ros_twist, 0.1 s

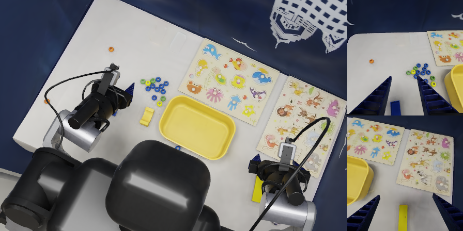R 325 -274 162, 61 13 -78, 22 -98 1, 103. L 369 246 153, 82 -7 -57, -7 -100 2, 52. Camera 36 -67 1397, 23 10 -97, 40 -92 0

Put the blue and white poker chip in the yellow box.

right_twist: {linear: {x: -0.110, y: -0.063, z: -0.072}, angular: {x: -0.04, y: 0.24, z: -0.01}}
right_gripper: {position: 0.103}
left_twist: {linear: {x: -0.072, y: 0.009, z: -0.073}, angular: {x: -0.03, y: 0.00, z: 0.03}}
left_gripper: {position: 0.051}
